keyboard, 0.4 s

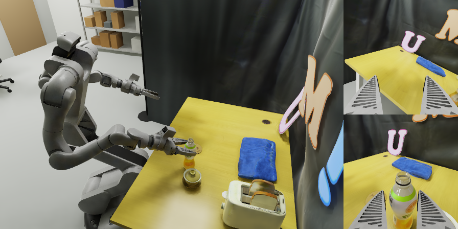R 98 811 872, 83 47 31, 35 1 -94, 85. L -96 730 1281, 93 37 0, 12 -31 -94, 119. Base. Camera 954, 0 56 83, 100 0 0

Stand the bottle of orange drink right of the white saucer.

R> d1 r1 s1 x8
